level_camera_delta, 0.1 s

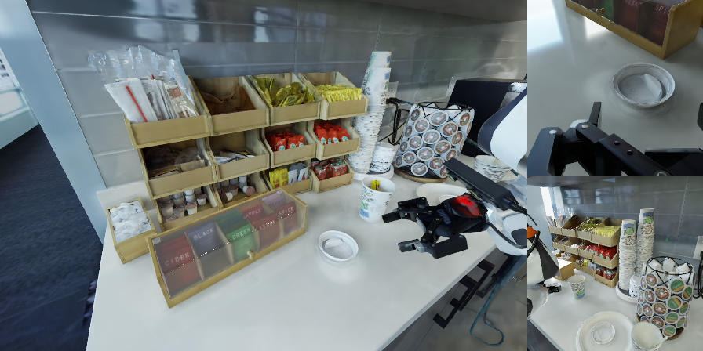R 275 341 354, -89 44 11, 13 2 99, 88. Camera 418, -1 47 88, 100 2 0

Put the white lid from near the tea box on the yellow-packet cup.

R467545511502502498500
